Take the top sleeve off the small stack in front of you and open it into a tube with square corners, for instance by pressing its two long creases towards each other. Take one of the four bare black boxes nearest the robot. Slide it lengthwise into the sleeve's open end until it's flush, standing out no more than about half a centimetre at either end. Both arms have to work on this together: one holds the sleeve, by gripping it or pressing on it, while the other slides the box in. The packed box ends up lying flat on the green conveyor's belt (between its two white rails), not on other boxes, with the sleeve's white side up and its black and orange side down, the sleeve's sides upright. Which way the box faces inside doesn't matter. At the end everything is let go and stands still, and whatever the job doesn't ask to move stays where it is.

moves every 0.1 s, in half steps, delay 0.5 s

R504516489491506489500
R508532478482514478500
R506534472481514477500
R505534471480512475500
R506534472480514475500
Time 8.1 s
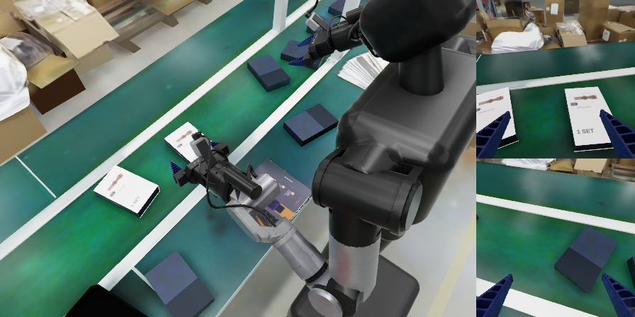C556 R548695492424556533539499592104e655669442 L463698390436526572575500566104e554692296

R507534477480514475500
R507536474480514475500
R507536474480514475500
R506538472478514476500
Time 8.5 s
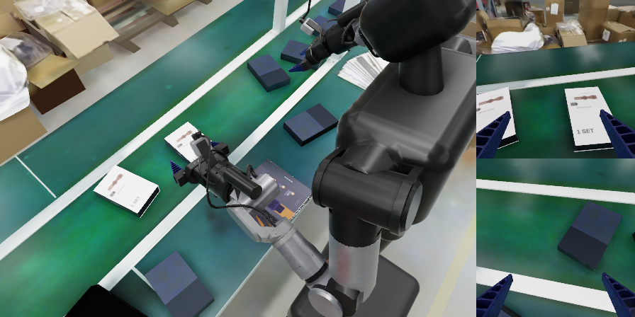C556 R550704486441575530551506586104e648669448 L463698390436526572575500566104e554692296

R506538472478514476500
R507536471480514475500e458474531
R509536472480514475500e459466533
R511536478480514475500
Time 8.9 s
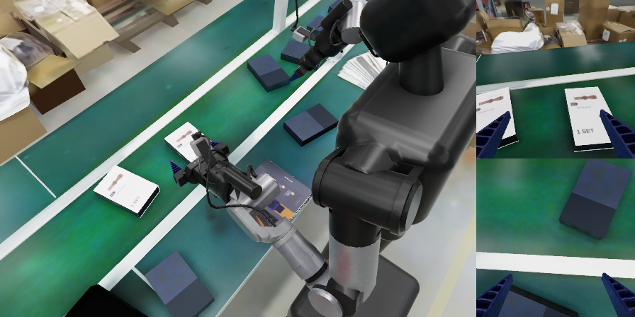C556 R553711480460589523562507578104e637667454 L463698390436526572575500566104e554692296

R510538474479516473500
R505522483487510484500e474480516
R504518486490508488500e482472519
R508522488487508484500
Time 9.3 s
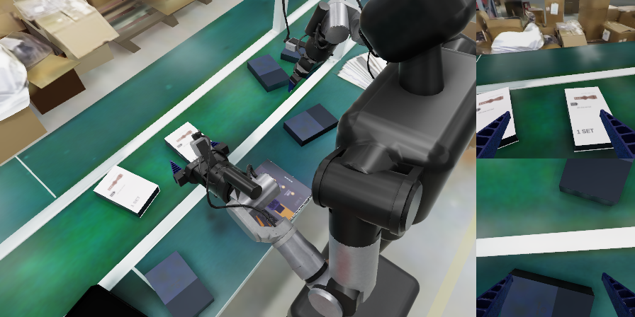C556 R554718475476596514570507571104e629665458 L463698390436526572575500566104e554692296

R505524483487508484500
R502512490492506491500
R502510490494504492500e491474515
R502512490494506492500e489468519
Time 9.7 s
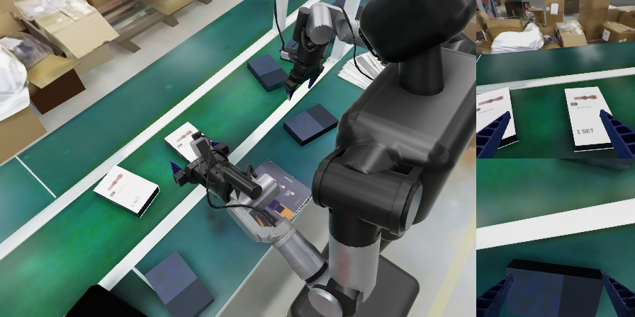C556 R556724471491599504577505564104e621663460 L463698390436526572575500566104e554692296

R506512498495506491500
R503510495494504492500
R502510490492504493500
R502510490494504492500e486480508
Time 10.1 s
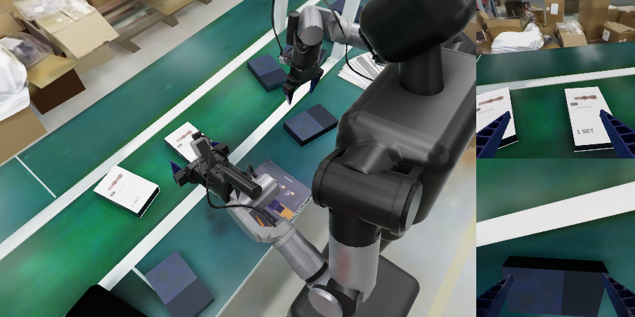C556 R557727468499600496580503560104e617661461 L463698390436526572575500566104e554692296

R502510490495504494500e489474512
R501504502
hold
hold
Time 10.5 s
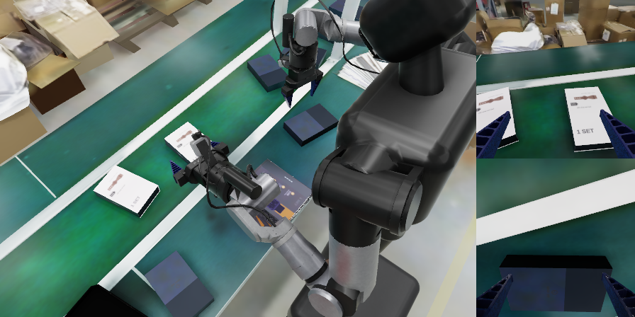C556 R557729467504600492582501557104e614657463 L463698390436526572575500566104e554692296

hold
hold
R502522499
R505544496
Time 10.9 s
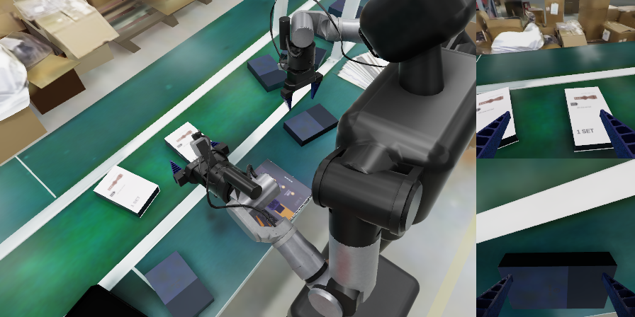C556 R558731466507599490583500555104e612656464 L463698390436526572575500566104e554692296

R508550491
R505542491 Le480492478
R505536491e500504497 Le476492473
R507536492e502502499 L503500503
R514520492502506499500
R517506483500512500500
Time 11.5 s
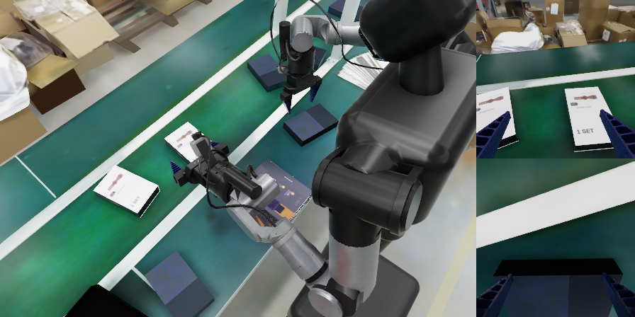C556 R558738465506599490584500555104e613657463 L462698390436526572575500566104e553692295

R525500477500518500500 Le480492478
R528500475500526500500 Le478492476
R529500472498528501500
R527500470498528501500
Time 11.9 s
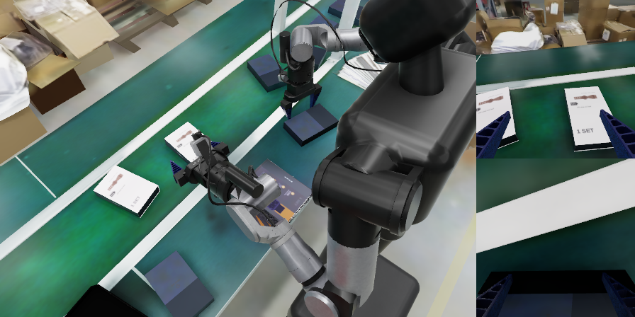C556 R559743464506599490585500553104e614658463 L463698390436526572575500566104e551691293

R526500469500526500500
R523500468500526500500
R521500468500528500500
R522500467500528500500 Le486494486
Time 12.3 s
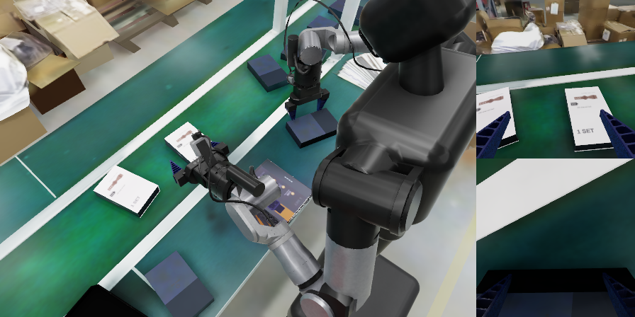C556 R566744458504599489594500534104e623659462 L463698390436526572575500566104e549690291

R520500464498526501500 Le486494486
R518500465498526501500
R515500465501528502500
R514500463501528502500
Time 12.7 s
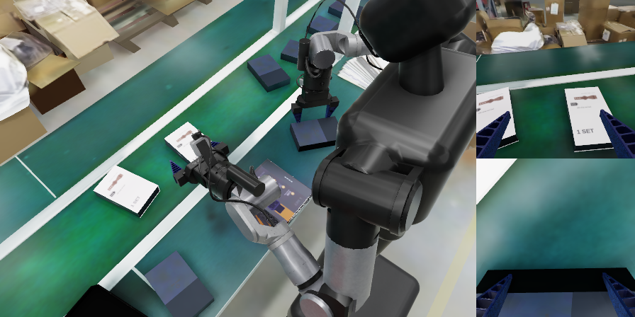C556 R570744453503599488599499515104e630659461 L463698390436526572575500566104e549690290

R513500459498526501500
R511498460500526500500
R509498460500528500500
R505500458498528501500
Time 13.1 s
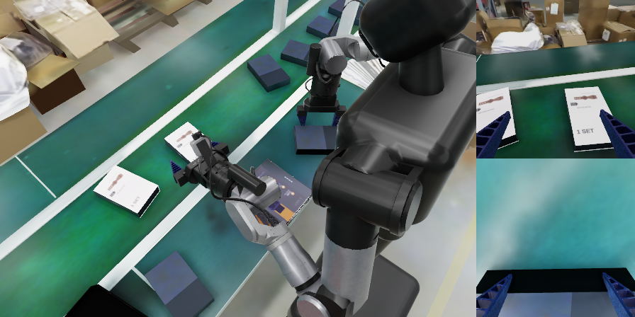C556 R574744446500599488600500493104e637660459 L463698390436526572575500566104e548689289

R502500465498522501500 L522506480501508502500e498474450
R500498472498514501500 L544512459501516502500e503450411
R499498480500512500500 L548522454500516500500
R500500484500508500500 L546518458501516502500
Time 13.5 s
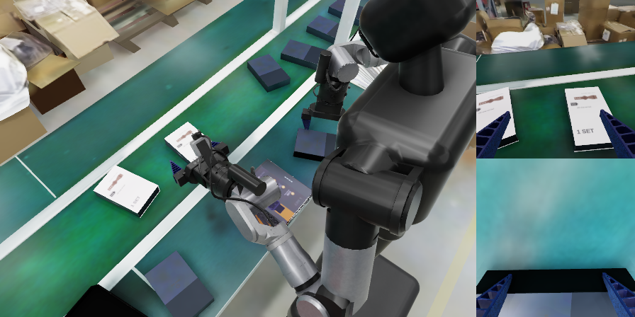C556 R576744438497599489596499472104e642661457 L463698390436526572575500566104e547688287

R500500487500506500500 L549520453501516502500
R500500490 L545520454500514500500
R502496496 L546522455500518500500
R505492503e511502494 L551520451501520502500
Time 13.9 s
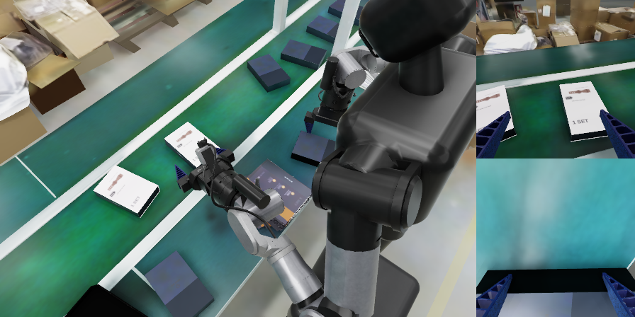C556 R577744432496599489591500458104e644663455 L469699385442524578581500559104e547681276

R505494506e509500495 L537520463500514500500
R496468495498506501500 L532518469497522497460
R490440488498508501500 L536514468496532498460
R491458495 L521514475494520499472
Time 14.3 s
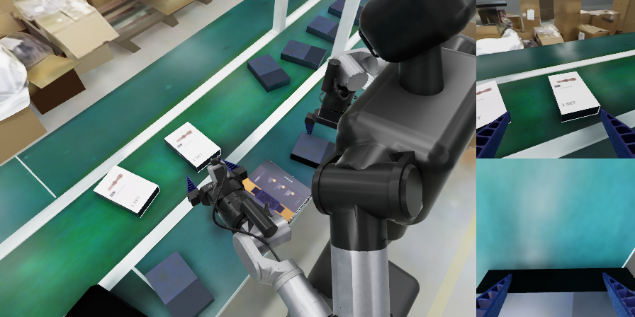C556 R576743431495599489590500456104e645664454 L479702376453521586588500548104e546668263

R483464485501502502500 L516512482497520500491
R477452472502506499500 L522508480497532500500
R477462475 L515510483496522501500
R476468473500502503500 L513510484496520501500
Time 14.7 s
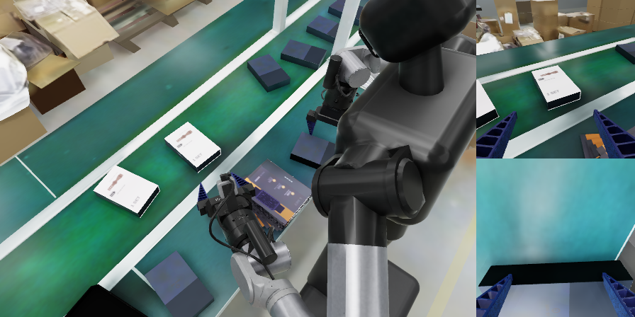C556 R576736430495599489588499452104e644664454 L487705369470521593595501531066e535651255

R471460461500506500500e450496517 L522508482497528500500
R472466466e452486523 L513508484496524501500
R472470469501502502500 L515508483496524501500
R467466459500506500500 L522508480497530500500
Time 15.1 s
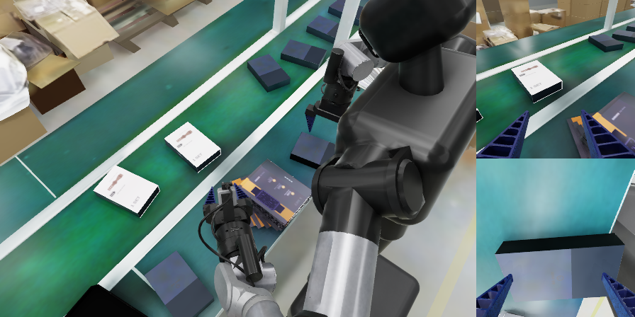C556 R573729426494599490587500450104e640663456 L490706365484523596599502516061e523641255

R471472464e444490514 L513508484497522500500
R470480463501502502500e440482515 L512508486497522503500
R464482455503506500500 L521506481498528501500
R468486457 L513506484497522500500
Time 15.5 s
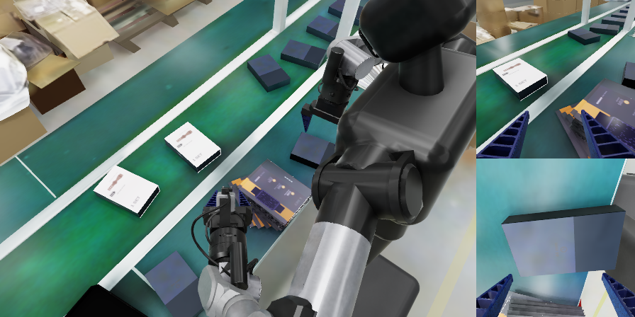C556 R568722420494599490584499445104e630663459 L495707362503525597600502496061e515636258

R466490461501502502500 L512506486496522501500
R460490453500506500500e424484495 L517506483497528503500
R465492456e430472502 L513506484498522501500
R463492458501502502500 L513506484498522501500
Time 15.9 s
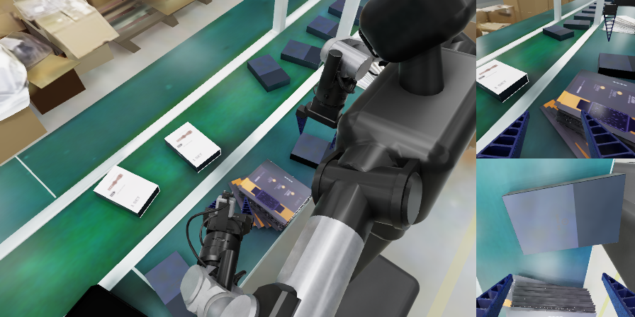C556 R560717410494599490581500442104e617663460 L499708358522526594597502476061e509634262

R462492453500506500500 L517506483497526500500
R466494458e436480485 L513504487497522500500
R481498479e461466503 L505502493500512500500
R483496483503502500500 L506502495500510500500
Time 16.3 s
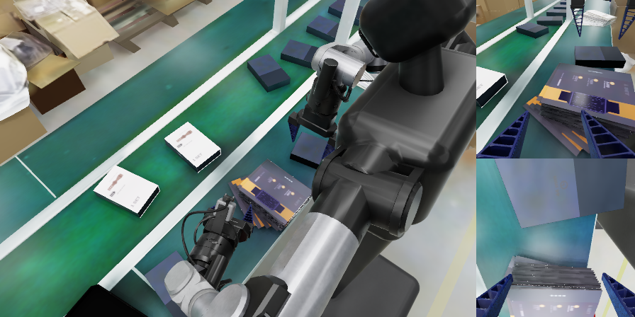C556 R552715400493599490579500439104e601662457 L503710354540529587591501458061e505635266

R482496481 L509504492498512501500
R482496478e468472498 L506502495500510500500
R486498486500502500500e473464504 L505502496500508500500
R488498492 L505502496500508500500
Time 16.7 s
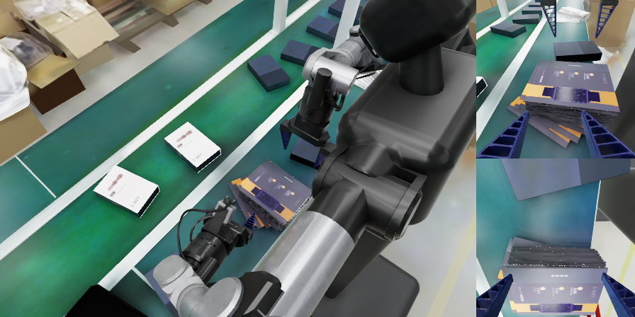C556 R546714393493599491577500437104e590659455 L506711352552530580584501445061e502637268

R491498489 L505500496500506500500
R492498486 L503502497500504500500
R492498491500502500500e483472501 L505502496499506498500
R492498491e481468502 L505502496
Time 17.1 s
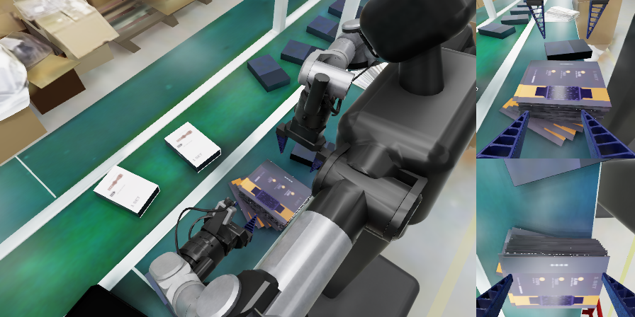C556 R543713390492599491577500436104e585656454 L507711351557530576580501440061e501638269

R492500496 L503500497500504500500
R498500494 L503502500
L500500503
hold
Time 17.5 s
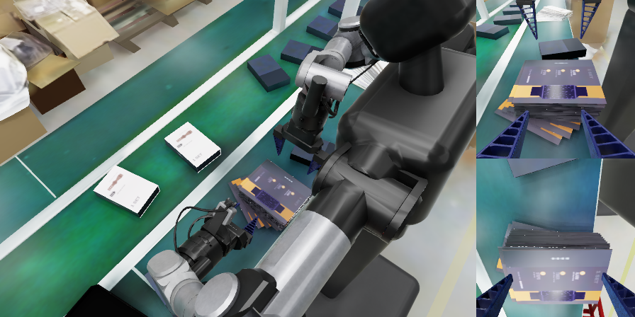C556 R542713387492599490576499435104e582653453 L508711350561531573577500436061e501639270

hold
hold
hold
hold
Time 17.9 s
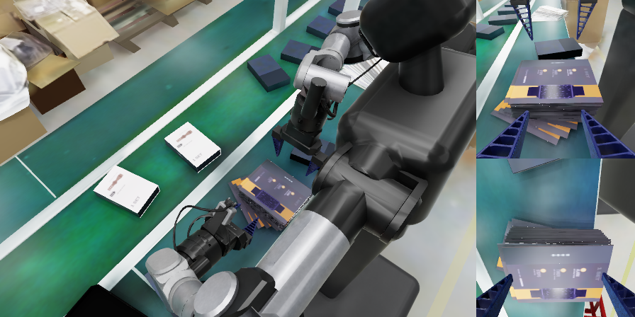C556 R541713387492599491575500434104e581651453 L508711349562531572576500435061e501640270

R500524500 L500500500526514533500
R500546500 L500500500555528566500
R504554499 L501500502563530572500
R503550497 L501498502563530572500
R503536497 L500498500563530572500
R502524499 L498498501563530572500
R500516500 L497500500563530572500
R500514500 L496500501562530571500
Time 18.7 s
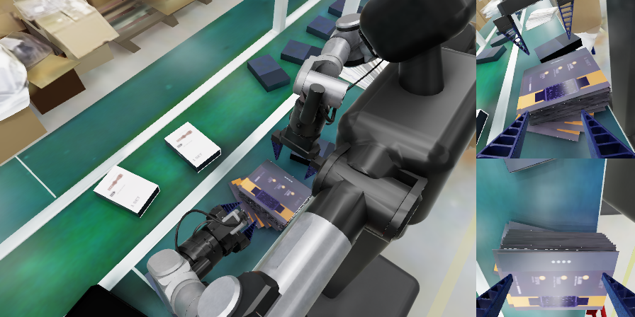C556 R541721386492599491576500435104e582654452 L508712349562531572548557433061e503643269

R500510500 L504516512539514536463e507536512
R500508500 L511526520517500499463e499540521
R500506500 L515528519509500492478
R500504500 L510524515508500494500
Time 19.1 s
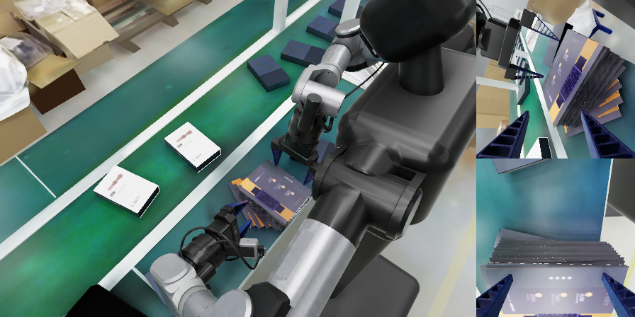C556 R541726386492599491576500435104e583656452 L509711349563531572491594468061e507649268

R500504500 L509518511506500495500
R500504500 L508516509505500496500
R500504500 L505512509
L503510507504500499500e490506513
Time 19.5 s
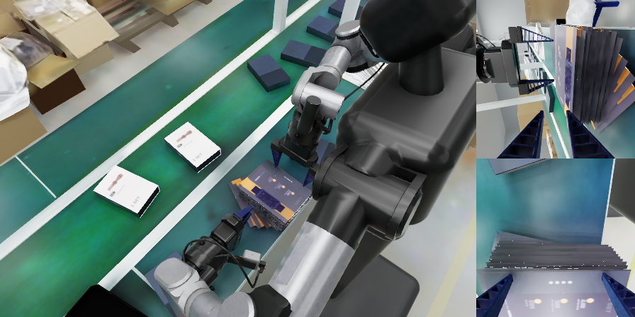C556 R541727386492599491576500435104e583657452 L511716353563523574485597482024e509656270

R500504500 L505510506e490504513
L503510503500500497500
R500506500 L500504503
R500510500
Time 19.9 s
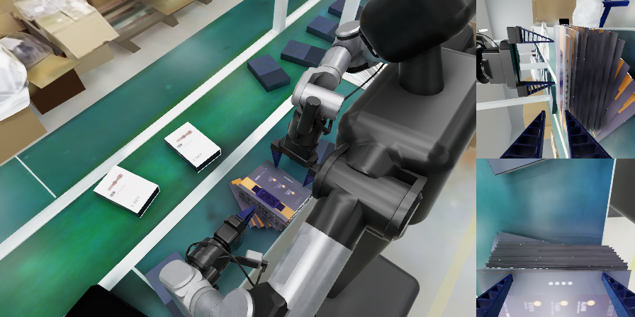C556 R541727386492599491576500435104e584657452 L513719354564520574488598485024e509661273

R500508500
R500506500
R502504499
R503504500
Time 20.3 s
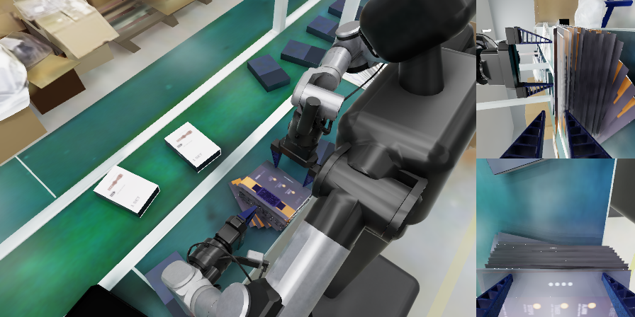C556 R541728386492599491576500435104e584657452 L513720355564518575489598486024e508662275

R503504500
R503504500
hold
hold
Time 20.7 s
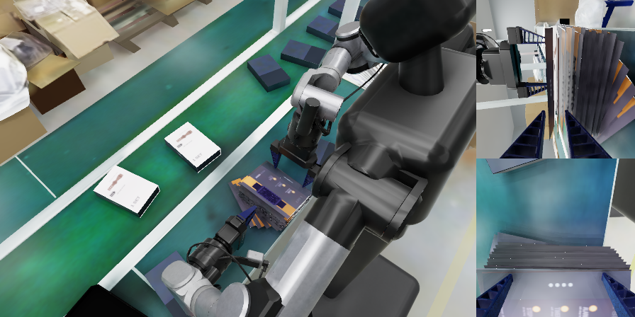C556 R541729386492599491576500435104e584658452 L513720355564518575489598486024e508662275

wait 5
L508492509
L515486519
L518486519
L518486519
L518492519
L518496519
L515502516e494494502
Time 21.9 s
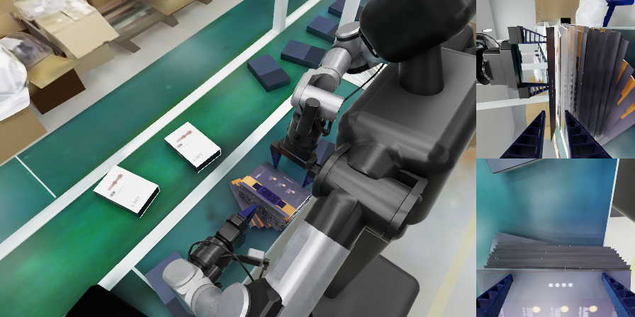C556 R541729386492599491576500435104e584658451 L515719358564517575489598487024e508661274

L516504513e493496503
L509504508498502501476
L505504506501500502476
L503504503500500500491
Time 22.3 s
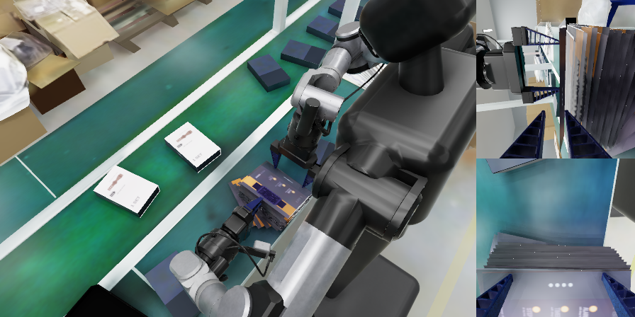C556 R541729386492599491576500435104e584658451 L518717361564517575489598487024e509660273

L503504503
R512490511 L501504502
R522476521500498500500
R530470537 L497476503
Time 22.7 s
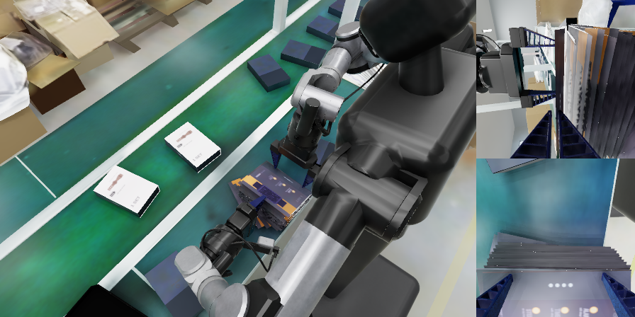C556 R541729386492599491576500435104e584658452 L520718363564518575488598487003e508660274

R536470548500496500500 L495452504
R531476542 L494452505
R527478540500496503500 L489450509
R529480549 L483440514
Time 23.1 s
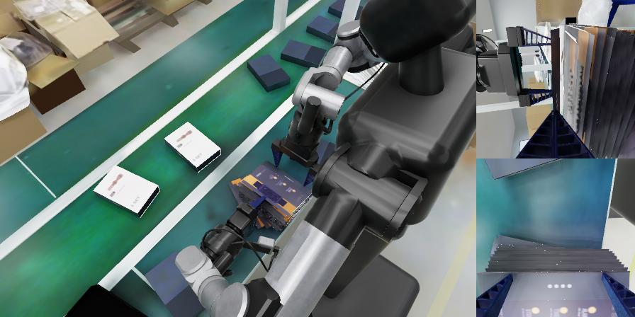C556 R544726389492599491576500435104e588655455 L520718364564517575489598487002e508659273

R528482547e556486525 L481440515
R525484544500498500500e552488520 L483442517
R525486547 L478438520
R523486551500498500500 L476434522
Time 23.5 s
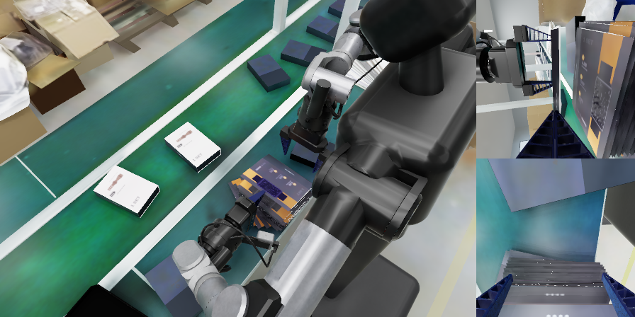C556 R551721399492599491578500437104e597651462 L518707365564517575489598487002e506653271

R514490530 L486458514
R518488535 L497486505477494475499
R524486545500496500500 L498498501460488453499
R522488549 L502500499462490456499
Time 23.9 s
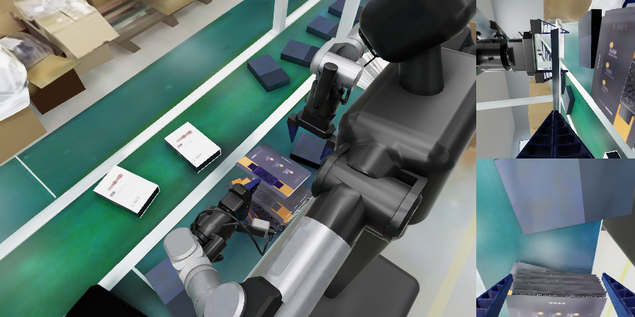C556 R556719408493599491579500439104e607647466 L515696368564517575489598486002e503647270

R510492525 L503502500478496476499
R509494521 L501502502482496481499
R513492523 L500500500477494475499
R512492524500498500500 L500500500480496478499
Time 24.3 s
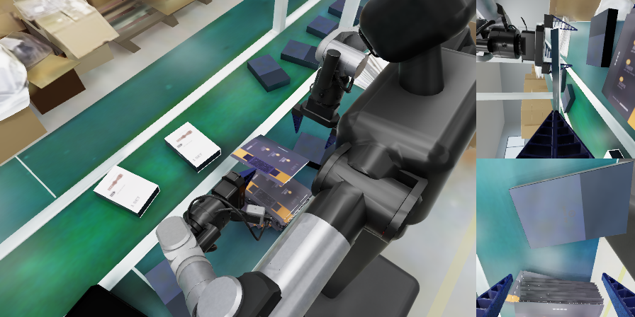C556 R560716416493599491580500441104e615642469 L513691370564517575508596472002e501642271

R509494518 L500500500483496483499
R505494516e520498499 L500500500486496486499
R506496513e517500499 L500500500490498488499
R506496513 L500500500491498489499
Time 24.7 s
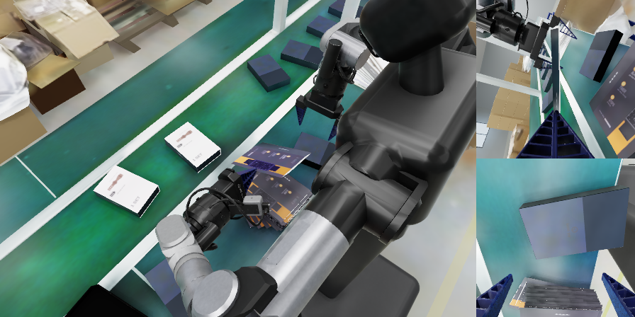C556 R563715422493599490581500441104e623637470 L513691370564517575530584455002e499639272

R506496513 L500500500490496488499
R506496513 L500500500488496489499
R503496510 L500500500491498492499
R499498506 L500500500468492464499
